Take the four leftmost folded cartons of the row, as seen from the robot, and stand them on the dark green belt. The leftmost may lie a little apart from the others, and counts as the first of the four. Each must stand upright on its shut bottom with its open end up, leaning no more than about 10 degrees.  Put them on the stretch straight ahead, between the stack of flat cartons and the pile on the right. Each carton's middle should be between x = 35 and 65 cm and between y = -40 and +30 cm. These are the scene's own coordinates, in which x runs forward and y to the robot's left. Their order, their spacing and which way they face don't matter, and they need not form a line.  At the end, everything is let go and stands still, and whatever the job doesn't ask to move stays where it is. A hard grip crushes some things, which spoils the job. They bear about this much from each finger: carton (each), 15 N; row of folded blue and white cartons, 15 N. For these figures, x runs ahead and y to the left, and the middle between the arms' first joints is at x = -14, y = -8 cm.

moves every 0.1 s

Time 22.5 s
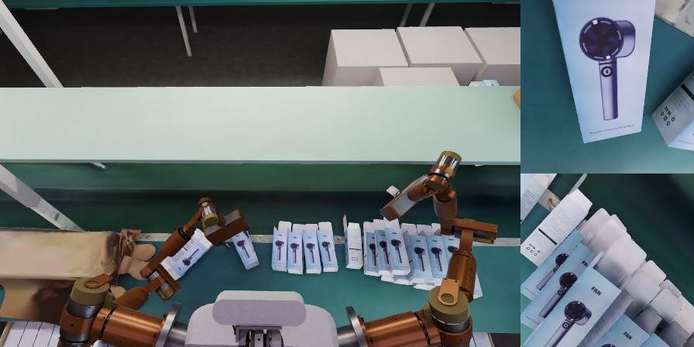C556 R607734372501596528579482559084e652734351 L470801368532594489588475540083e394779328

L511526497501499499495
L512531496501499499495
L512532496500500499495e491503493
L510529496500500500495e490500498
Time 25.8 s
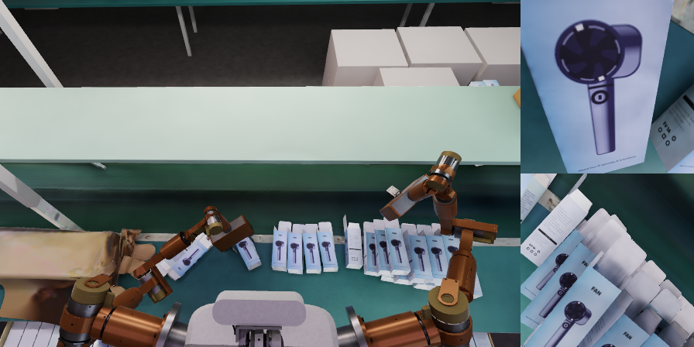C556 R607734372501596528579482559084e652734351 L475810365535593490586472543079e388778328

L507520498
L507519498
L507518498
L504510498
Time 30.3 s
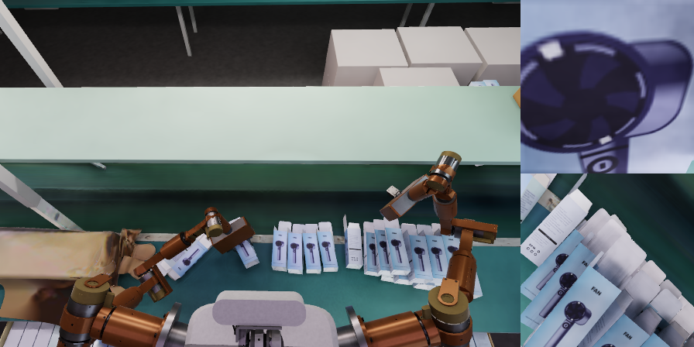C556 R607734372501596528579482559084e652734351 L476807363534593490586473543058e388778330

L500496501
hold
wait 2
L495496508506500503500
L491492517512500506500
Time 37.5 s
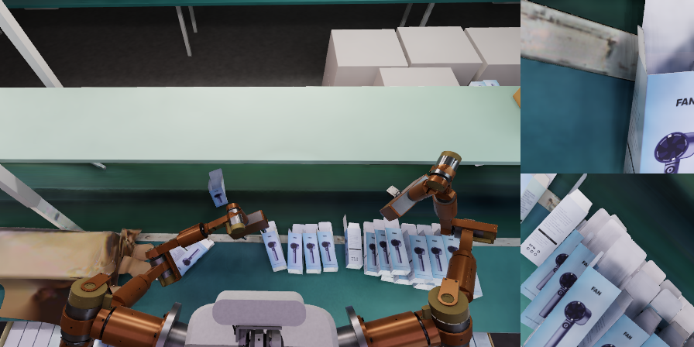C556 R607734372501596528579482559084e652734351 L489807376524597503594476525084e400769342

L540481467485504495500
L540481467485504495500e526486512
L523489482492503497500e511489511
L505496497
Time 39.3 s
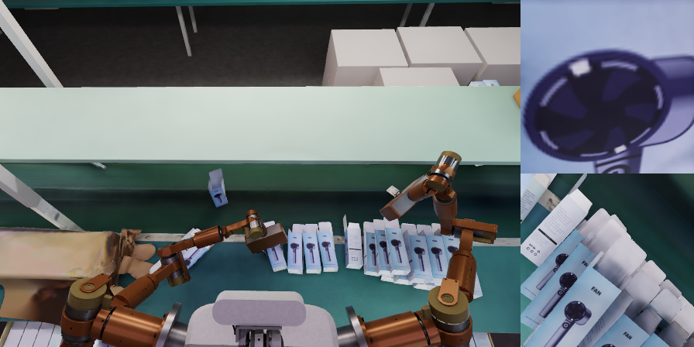C556 R607734372501596528579482559084e652734351 L507820363529595486594475525067e410767342

L500499500500500500495
L500500500500500500495
L500500500500500500495
L500500500500500500495
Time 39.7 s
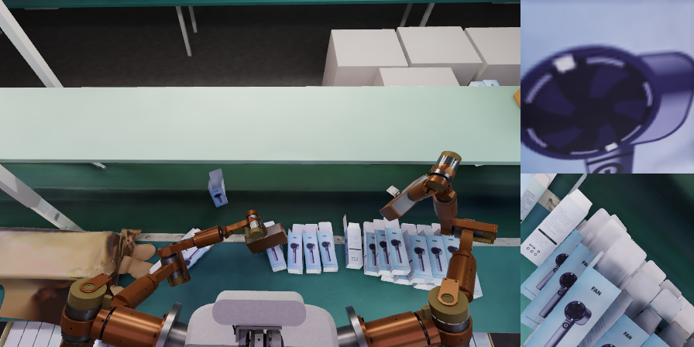C556 R607734372501596528579482559084e652734351 L507820363529595486594475524060e410767342

L500500500500500500495
L500500500500500500495
hold
hold
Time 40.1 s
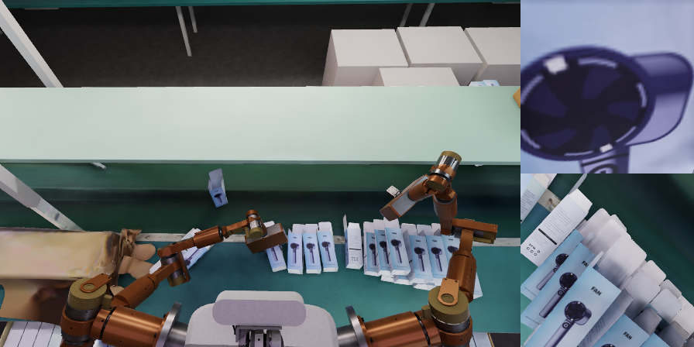C556 R607734372501596528579482559084e652734351 L507820363529595486594475524058e409767342

hold
L498488499500500500508
L495476498
L494469499
L494467499e493486518
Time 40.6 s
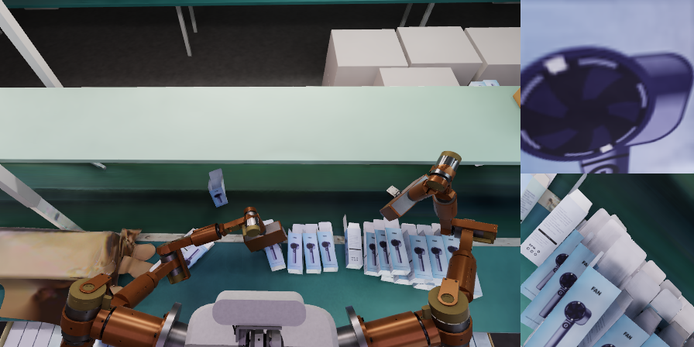C556 R607734372501596528579482559084e652734351 L506810361529595486594475524058e409766344

L497481500e494489514
L498496502
hold
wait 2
L495496509507500502500
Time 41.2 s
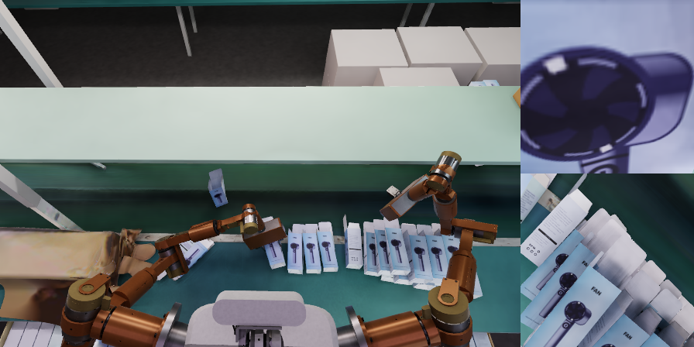C556 R607734372501596528579482559084e652734351 L506806362529595487594474524058e408763348

L491491517514501503500
L488490525518501504500
L485490531521500505500
L483492533523500505500e486488513
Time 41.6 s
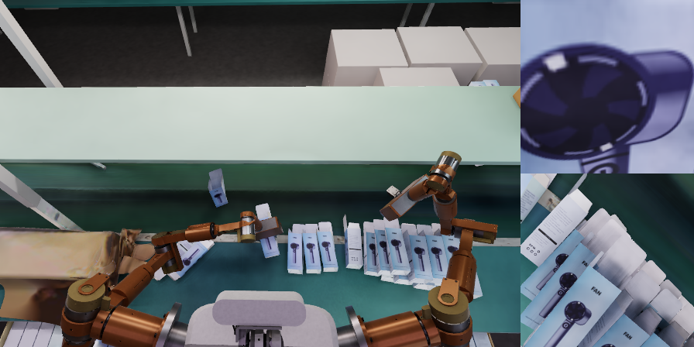C556 R607734372501596528579482559084e652734351 L500802373523596515596475516058e404760351

L482494534523501505500e485490511
L481496536522501505500
L481497536522501505500
L481498536523501505500
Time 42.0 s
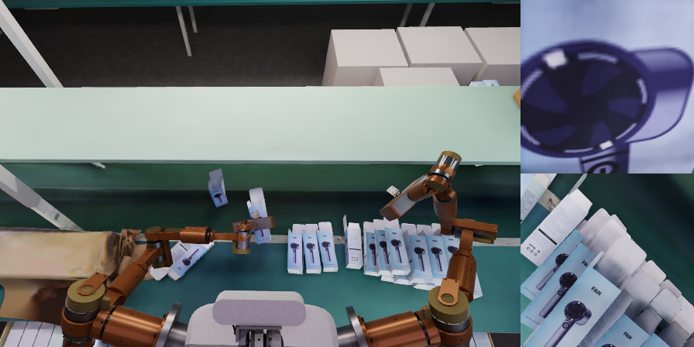C556 R607734372501596528579482559084e652734351 L492800389517586548597478505058e397757355

L481498537523500505500
L480499536522500506500
L480499536522501505500
L480499536522501505500e485507493
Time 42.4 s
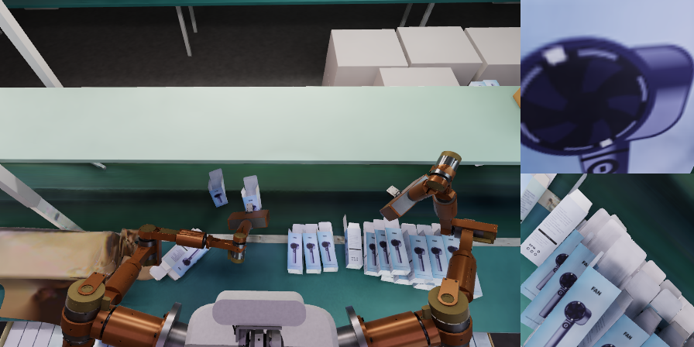C556 R607734372501596528579482559084e652734351 L484799406513566574599484498058e391756355

L480499535522500506500e487508492
L481499535523500505500
L481499535523501505500
L480500535522501506500
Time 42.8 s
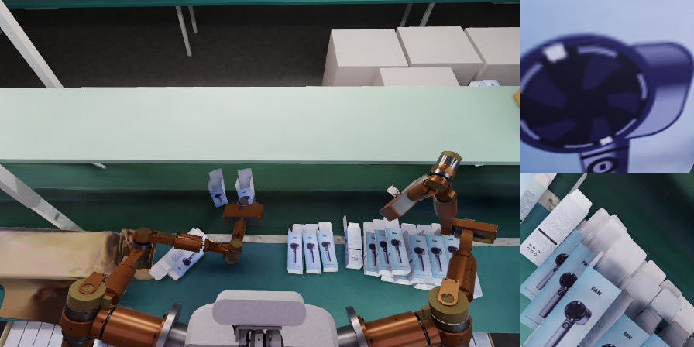C556 R607734372501596528579482559084e652734351 L477798421510537593599492493058e387758353

L481502535521501505500
L488514525514500503500e501509491
L494525515507500502500e507513488
L498524506
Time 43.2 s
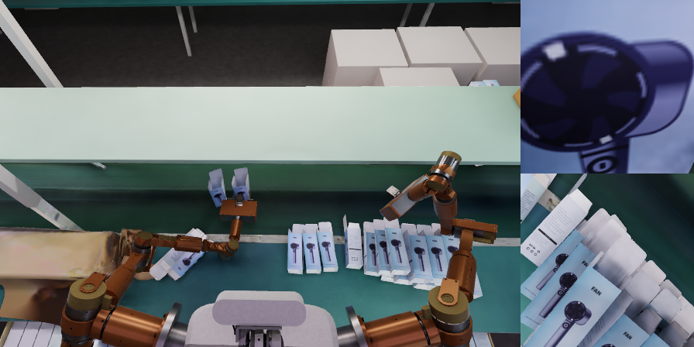C556 R607734372501596528579482559084e652734351 L471805431508520598600498492058e387761351

L500517501
L500508500
hold
hold
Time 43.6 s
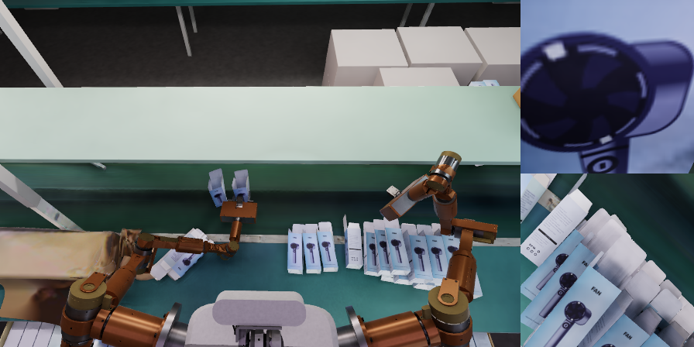C556 R607734372501596528579482559084e652734351 L471808432508519598600498492058e388762350

hold
L500500499500500500527
L500500499500500500527
L499496486500500500509
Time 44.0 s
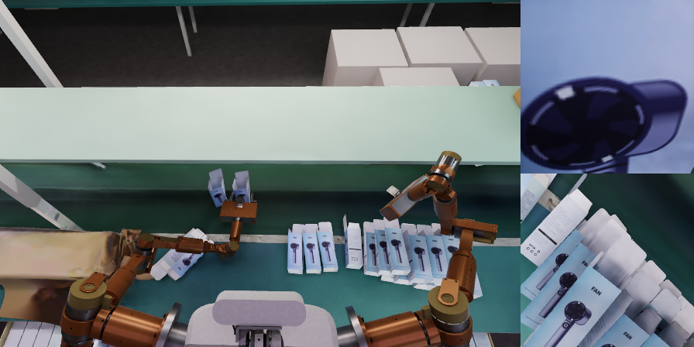C556 R607734372501596528579482559084e652734351 L471808431509519598600498492084e387762350

L499491473
L502489465496500500500
L506486460493501500500
L515487466486502499500
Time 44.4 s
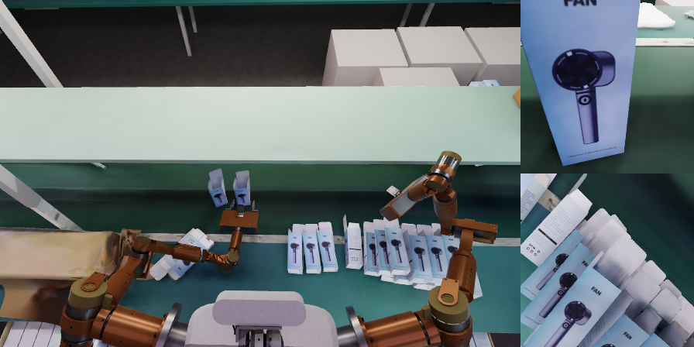C556 R607734372501596528579482559084e652734351 L474803415510528595599497490084e385764347

L523488473479503498500e504503497
L527488475477503497500e511503498
L527490477477502497500
L529492478477503497500
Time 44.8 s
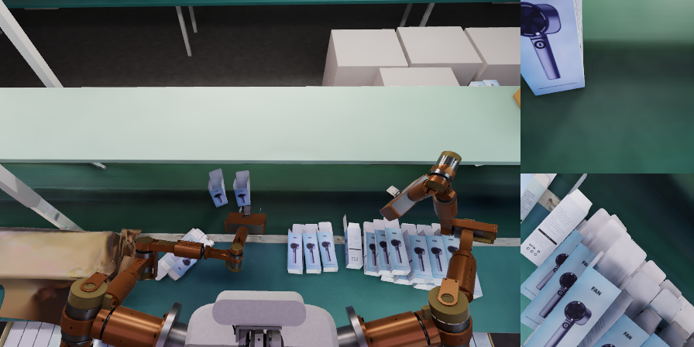C556 R607734372501596528579482559084e652734351 L484799404514559580599491489084e389764348

L528493480478503497500
L527495481478503497500
L527496482477503497500
L527498483477503498500
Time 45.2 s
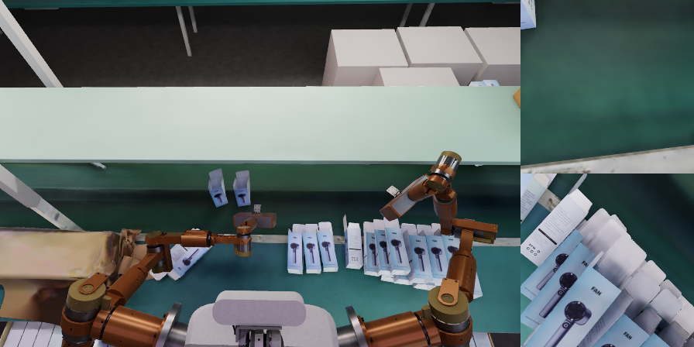C556 R607734372501596528579482559084e652734351 L495798396519582554598484489084e400760352

L528499484478503498500e528491506
L528499484478503497500e527490506
L528500484478503497500
L527500485477503498500
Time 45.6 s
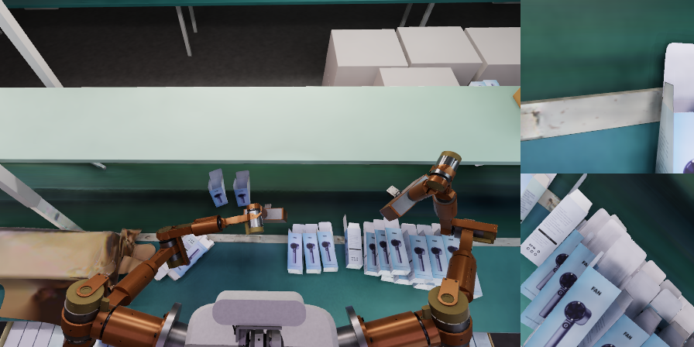C556 R607734372501596528579482559084e652734351 L506799389523595522597478491084e411756354

L527500485477503498500
L516499492488502498500
L505499497e501494505
Le498495505
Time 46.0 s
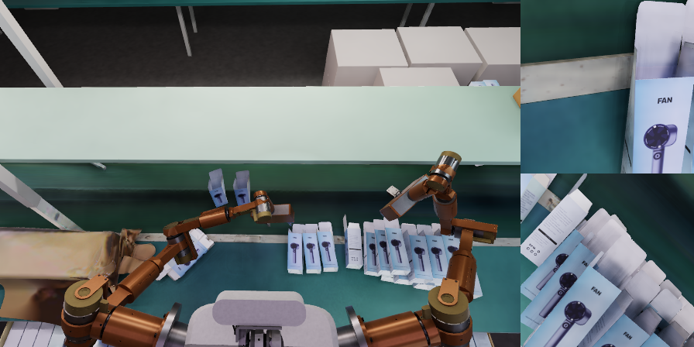C556 R607734372501596528579482559084e652734351 L513798385525596507597475491084e417752356

hold
hold
hold
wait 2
L504514502
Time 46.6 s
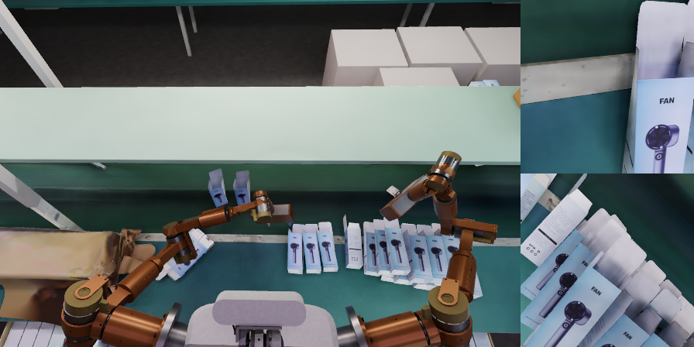C556 R607734372501596528579482559084e652734351 L513798385525597507597475492084e417751356

L508527504500499500500
L509535505
L512540503500499500500e509501496
L506535503e504499499
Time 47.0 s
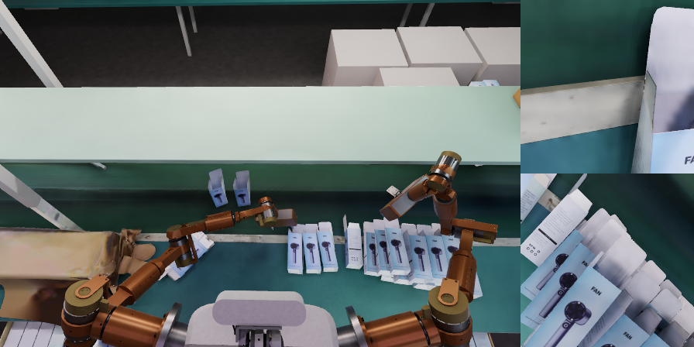C556 R607734372501596528579482559084e652734351 L517814387525596508597475493084e419753354

L501527502
L488515497500497501500
L476503494500493501500
L473501490500487500500e471510499
